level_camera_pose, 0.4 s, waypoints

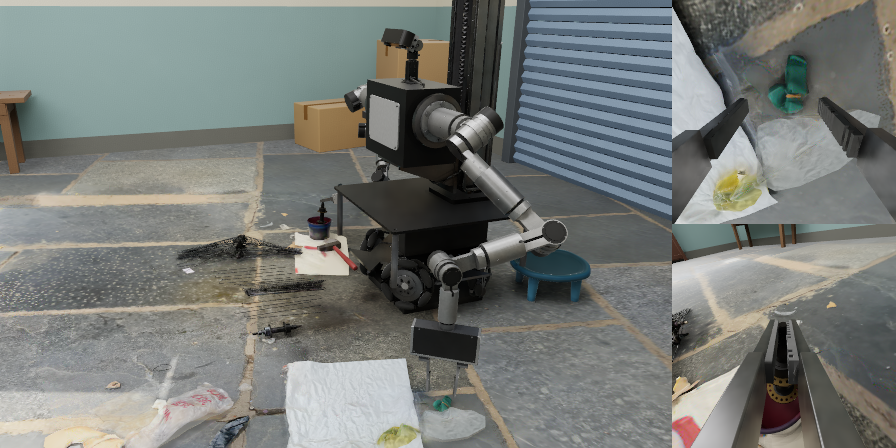R -52 773 2414, -84 32 44, 50 12 86, 7. L 260 881 1230, -1 100 0, 96 1 -29, 59. Camera 937, 0 34 94, 100 0 0
R487693853416532544550512586007 L565720558499600500596501471059

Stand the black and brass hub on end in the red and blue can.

R486693853416531544550513586000 L565721557499600500595501470058
